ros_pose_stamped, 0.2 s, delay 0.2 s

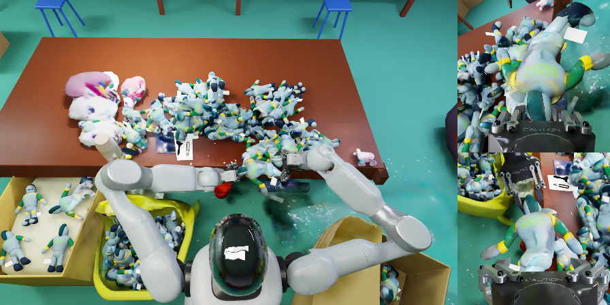R 470 -212 604, 35 41 -84, 93 -8 35, 100. L 494 -70 521, 46 -56 -69, -87 -13 -48, 44. Camera -81 33 1673, 51 -3 -86, -4 -100 1
right_pose: {position: {x: 0.4703, y: -0.2121, z: 0.6036}, orientation: {x: -0.680, y: -0.678, z: -0.279, w: 0.020}}
right_gripper: {position: 0.0999}
left_pose: {position: {x: 0.4944, y: -0.0703, z: 0.5208}, orientation: {x: 0.638, y: -0.660, z: 0.395, w: 0.031}}
left_gripper: {position: 0.0445}

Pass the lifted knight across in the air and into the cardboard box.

right_pose: {position: {x: 0.4857, y: -0.1901, z: 0.5575}, orientation: {x: -0.681, y: -0.678, z: -0.276, w: 0.024}}
right_gripper: {position: 0.1009}
left_pose: {position: {x: 0.4942, y: -0.0705, z: 0.5211}, orientation: {x: 0.637, y: -0.661, z: 0.395, w: 0.031}}
left_gripper: {position: 0.0000}
